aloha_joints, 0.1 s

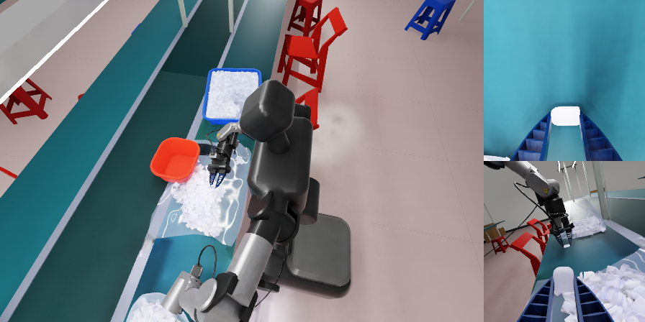R joints -28 -50 58 -82 17 -57 -26, 275 -4 142, 0 100 0, 97 0 -26, 21. L joints -49 93 -90 -95 -90 -38 -16, 252 471 1, 0 0 -100, -100 -1 0, 30. Camera 31 498 1203, 11 -53 -84, -98 -20 0
[-0.863, 1.619, -1.564, -1.665, -1.563, -0.668, -0.280, 0.29, -0.497, -0.875, 1.004, -1.429, 0.289, -0.998, -0.446, 0.20]

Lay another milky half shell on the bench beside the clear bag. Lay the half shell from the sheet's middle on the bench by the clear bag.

[-0.864, 1.624, -1.564, -1.673, -1.567, -0.670, -0.285, 0.24, -0.497, -0.875, 1.004, -1.429, 0.289, -0.998, -0.447, 0.16]
